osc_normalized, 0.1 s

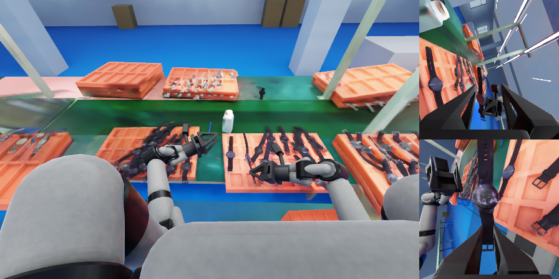R 423 -102 129, 36 77 -52, 22 -62 -76, 19. L 546 43 199, 43 -89 13, -30 0 95, 48. Base. Camera 64 58 683, 70 1 -72, 0 -100 -2

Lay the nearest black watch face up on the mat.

[0.015, 0.058, 0.014, 0.103, -0.006, 0.019, 0.89, -0.001, 0.001, -0.002, 0.000, 0.000, 0.000, -0.06, 0.000, 0.000, 0.000]
